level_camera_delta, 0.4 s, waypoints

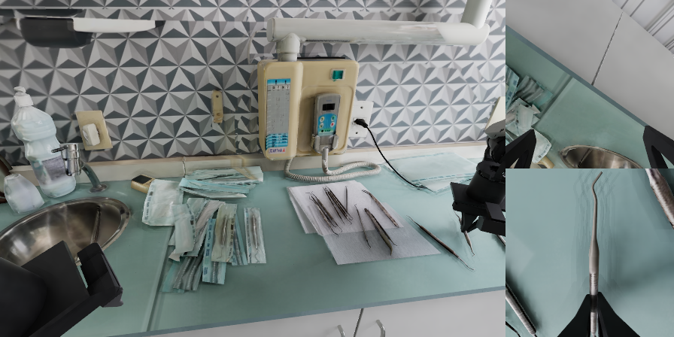R 475 374 441, 6 99 10, -89 0 45, 5. L -191 270 157, 5 93 36, -73 28 -62, 89. Base. Camera 394, 0 45 89, 100 1 0

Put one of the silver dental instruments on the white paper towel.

R448460508501482500495 L500500500 B500500500
